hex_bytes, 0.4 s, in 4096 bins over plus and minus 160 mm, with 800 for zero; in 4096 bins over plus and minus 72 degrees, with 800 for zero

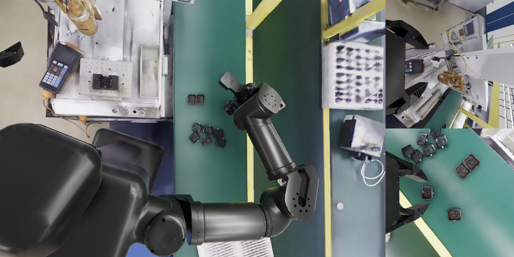R 326 815 116, 1 100 0, 64 0 77, 64. L -406 612 268, 40 56 72, 88 -1 -47, 94. Camera 850, 18 98 1, 98 -18 0

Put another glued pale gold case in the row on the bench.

7CF80E80880080181D4E7800800800800800800000
